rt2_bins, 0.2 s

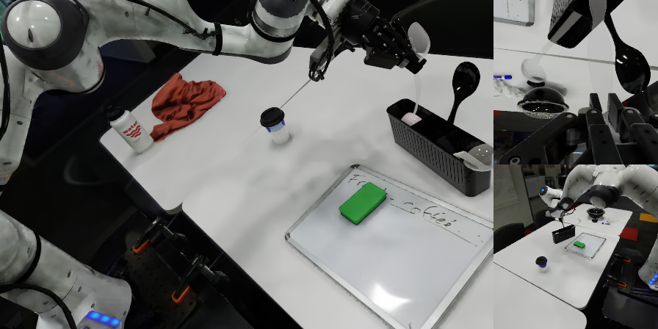R 751 -319 280, 7 -73 -68, 99 12 -1, 15. Camera 211 -624 681, 30 72 -63, 66 -63 -41

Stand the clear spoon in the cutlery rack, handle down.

0 132 121 122 125 124 127 255
